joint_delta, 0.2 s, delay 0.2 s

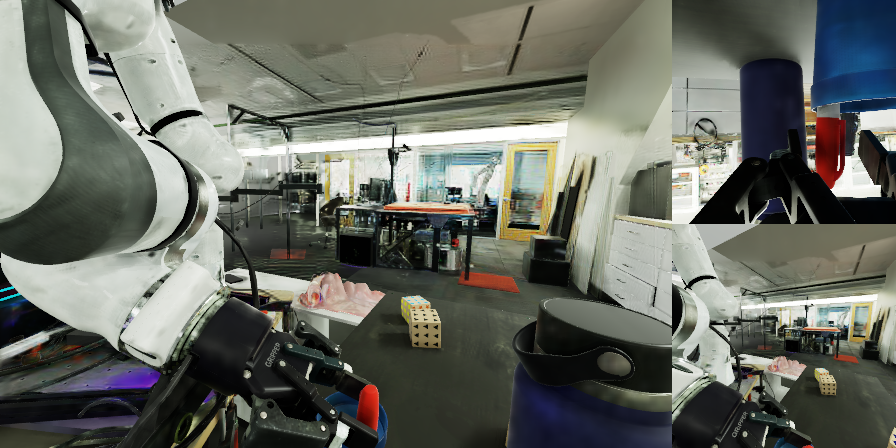R joints -120 20 56 -153 105 136 -165, 352 -306 109, 89 0 -45, 3 100 6, 48. Camera 344 -537 316, -8 99 -12, 100 8 1

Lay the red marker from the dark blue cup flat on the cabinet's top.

R499494500497499497500499
